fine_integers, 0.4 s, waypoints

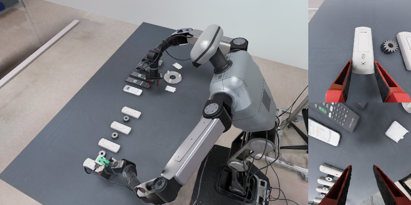R 443 -111 123, -4 7 -100, -87 -48 0, 44. L 468 508 43, 71 3 -70, 1 -100 -3, 49. Camera 25 835 1167, 26 -59 -76, -91 -40 0
44298,-11112,12336,-26665,15709,1085,4409,46778,50841,4281,-28720,36,-11984,4856

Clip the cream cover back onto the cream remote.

44308,-11106,12329,-26679,15697,1058,4474,47675,49508,1713,-28806,399,-12491,513
